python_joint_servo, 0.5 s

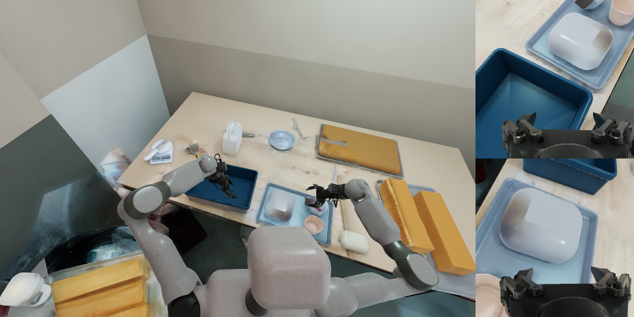R joints 30 8 -62 89 28 -6 -68, 517 -360 149, 31 45 -83, 95 -10 30, 89. L joints 111 63 -68 -86 -87 24 45, 531 61 208, 7 -48 -88, -98 -21 4, 89. Camera -73 71 1213, 64 -3 -77, -2 -100 2
right.servo_j([0.523, 0.141, -1.074, 1.558, 0.481, -0.101, -1.185])
right.gripper.move(0.089)
left.servo_j([1.940, 1.105, -1.180, -1.499, -1.510, 0.421, 0.791])
left.gripper.move(0.089)

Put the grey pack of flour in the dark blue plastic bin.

right.servo_j([0.580, 0.586, -1.177, 1.046, 0.518, 0.201, -1.526])
left.servo_j([2.008, 1.382, -1.314, -1.644, -2.058, 0.580, 0.123])
